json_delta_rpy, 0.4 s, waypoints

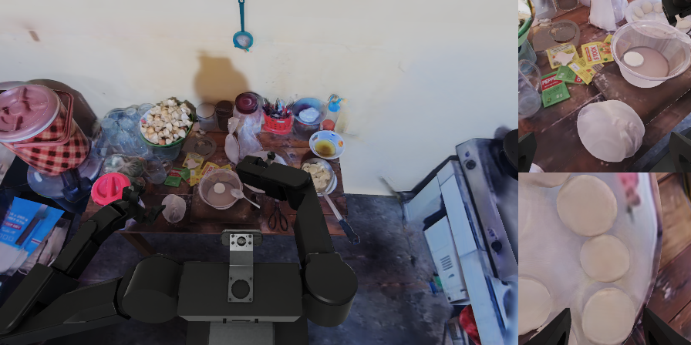R 508 -96 44, -6 -46 -89, -45 -78 44, 53. L 341 331 228, 66 -49 -57, -59 -80 0, 99. Camera -131 -30 1219, 51 -1 -86, 1 -100 1

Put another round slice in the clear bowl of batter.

{"right": {"position": {"x": -3.7, "y": -5.1, "z": -5.6}, "rotation": {"roll": -0.3, "pitch": 0.9, "yaw": -0.7}}}
